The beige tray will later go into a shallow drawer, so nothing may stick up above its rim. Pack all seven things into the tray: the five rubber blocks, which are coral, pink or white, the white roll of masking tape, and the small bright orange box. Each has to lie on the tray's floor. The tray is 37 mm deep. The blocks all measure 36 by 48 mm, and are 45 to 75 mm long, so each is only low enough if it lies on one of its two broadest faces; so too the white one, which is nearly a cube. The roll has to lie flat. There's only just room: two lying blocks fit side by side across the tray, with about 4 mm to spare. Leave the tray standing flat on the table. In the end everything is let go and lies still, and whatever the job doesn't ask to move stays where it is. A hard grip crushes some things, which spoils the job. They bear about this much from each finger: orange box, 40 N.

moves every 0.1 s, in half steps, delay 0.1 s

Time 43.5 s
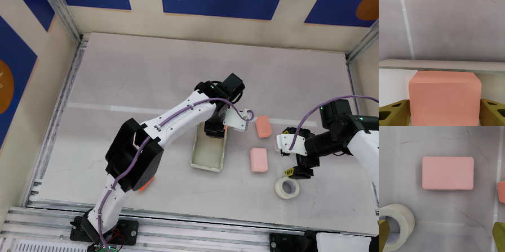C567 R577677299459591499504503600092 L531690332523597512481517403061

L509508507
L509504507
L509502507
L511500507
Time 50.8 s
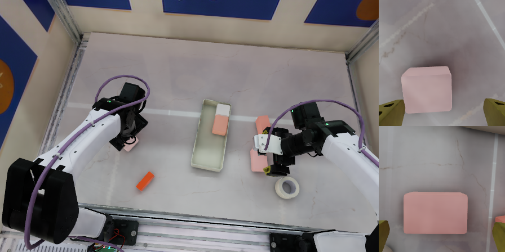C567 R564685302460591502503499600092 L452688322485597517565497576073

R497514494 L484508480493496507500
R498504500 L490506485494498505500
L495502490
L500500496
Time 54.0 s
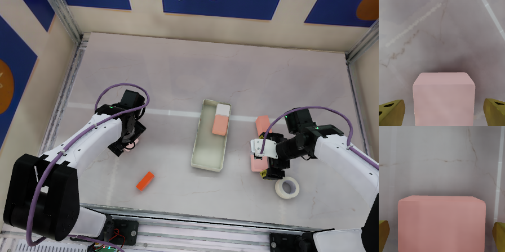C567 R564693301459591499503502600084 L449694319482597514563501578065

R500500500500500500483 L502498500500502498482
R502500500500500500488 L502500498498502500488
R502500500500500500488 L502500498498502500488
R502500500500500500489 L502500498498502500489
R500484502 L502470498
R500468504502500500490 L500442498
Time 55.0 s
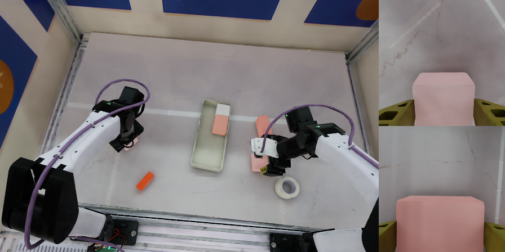C567 R564690301459591499504503600072 L450689318482597513570503571051

R496404504 L517458504508554503490
R498406498502504496490 L518462502508556503490
R494412501501504494490 L520466502506558503490
R488416505501506492490 L522468502508558503490
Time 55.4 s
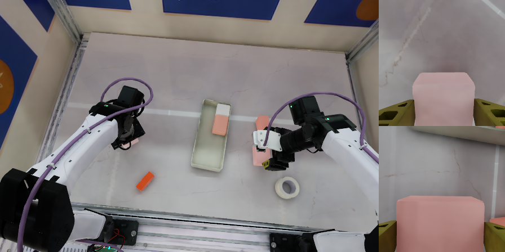C567 R562679304459591501504501600072 L451686319485597519586504551051

R485416512501506492490 L524468502508558503490
R489420513501508490490 L528468503510556501490
R486432520501508488490 L531468505510556501490
R482448524499508486490 L533470505510556501490
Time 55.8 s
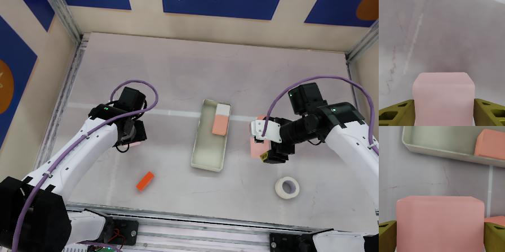C567 R557667307459591504505498600072 L455683318488597522597506525051

R479458530497508486490 L535470505510558501490
R479462532497510486490 L537470506512558501490
R480466538499510486490 L539468508512556501490
R476470541501510486490 L541468510514556499490
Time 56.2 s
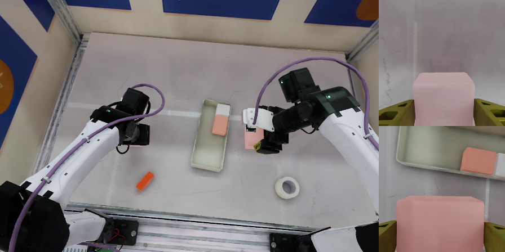C567 R551660312461592505507497600072 L459682317492597523600508497051

R472476543501510486490 L541468512514556499490
R472478543501510486490 L544464514516556496490
R472484545501510486490 L546464515516556496490
R473488547503512488490 L548462517518556494490
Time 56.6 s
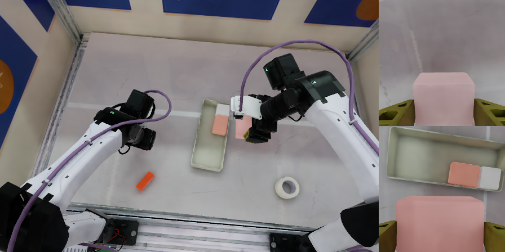C567 R543657319463593506508497600072 L463682316497597523595511470051

R473494549503512488490 L550460519518558494490
R471496549503510488490 L552458521518558494490
R471500551505510487490 L553458523517558492490
R471506551505510485490 L555456525519558492490
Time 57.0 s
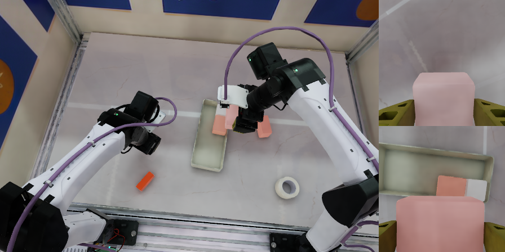C567 R536657327465594508511496599072 L468682315502597523583512445051

R473512551505510485490 L555458527517556492490
R471514553505510487490 L555460525517558492490
R477522549505510485490 L555462525515558492490
R480530544505510485490 L550470521514558495490
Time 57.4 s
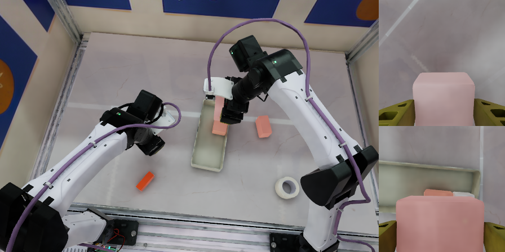C567 R528659334468594509513495599072 L473680315508597524565513425051

R479534546507510487490 L550474521512558495490
R475534551511510489490 L548476517512558495490
R484536544511510489490 L546476517511558493490
R493540533509510487490 L546476515511558493490
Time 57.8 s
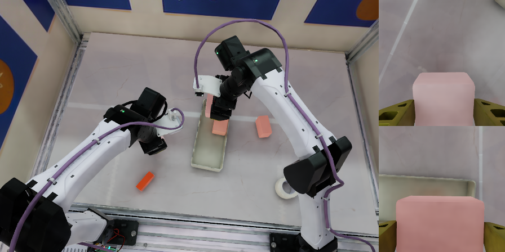C567 R523666339471595510515495599072 L477679315513597522542514410051

R497536532509508489490 L544476516509556493490
R498538536511508491490 L540476514510552495490
R497542534509508491490 L533478513508544495490
R499540530509506491490 L529480509508542495490
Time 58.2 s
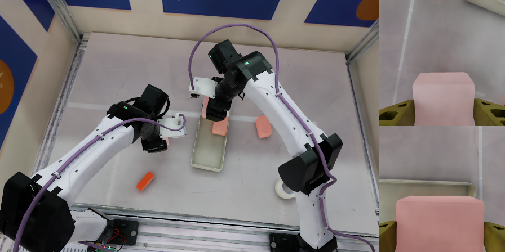C567 R521671341474596510517494598072 L481679316518596519518516403051

R501534528511506491490 L527482507506542495490
R503528526511504493490 L525482508505538493490
R505524526511504493490 L521482508503536494490
R505516526512504495490 L519482506503536494490
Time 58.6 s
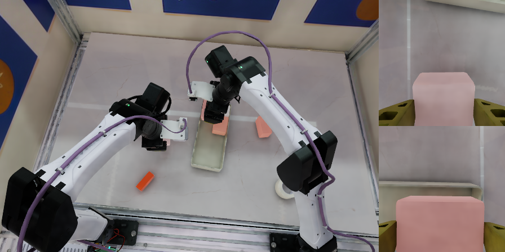C567 R521676341476597510518495598072 L483679317520596517499518402051

R503512526512506495490 L519482506504536496490
R504510524512506495490 L515482507503528494490
R504504524512504495490 L513482507503518494490
R504500522512504495490 L511482507503510494490
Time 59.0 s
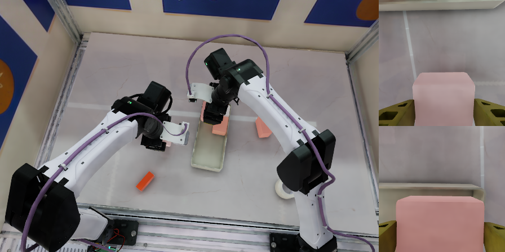C567 R521679341476597510519495598072 L484680316522597514483518403051

R504494524512504495490 L511482509501504492490
R504494522512504495490 L511482509501502492490
R506494521512502495490 L509482509501500492490
R504494520510502495490 L509484507501498494490
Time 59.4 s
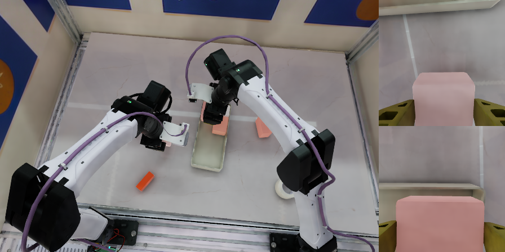C567 R521679342477597511519493598072 L484679317523596514480519404051

R501496514508502497490 L506490503
R501496510 L502494502
R499496508
R498496504
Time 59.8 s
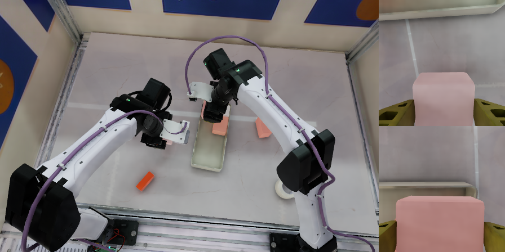C567 R521679344479597514520490598072 L485677317525596514480519404051

hold
hold
hold
hold
hold
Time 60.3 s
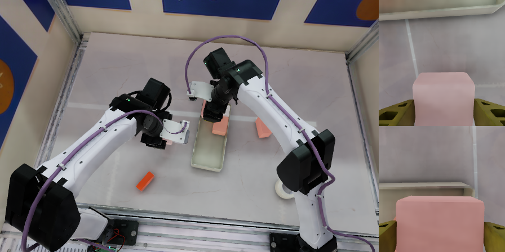C567 R521679344479597515520489597072 L485677317525596514480519404051

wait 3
R502508498
R502512496500500498490
R502516496
R502522496
